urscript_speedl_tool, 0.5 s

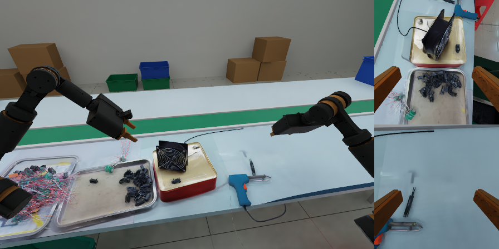R 394 444 603, -8 82 57, 99 0 13, 72. L -191 363 502, 59 78 19, 30 0 -95, 72. Base. Camera 628, 0 55 83, 100 0 0

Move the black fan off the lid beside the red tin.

speedl(in_tool([0.000, -0.001, 0.001, 0.00, 0.00, 0.00]), a=5) # right
rq_move(0) # right
speedl(in_tool([0.029, -0.040, 0.047, -0.07, -0.03, 0.14]), a=5) # left
rq_move(0) # left
set_base([0.000, 0.000, 0.000])
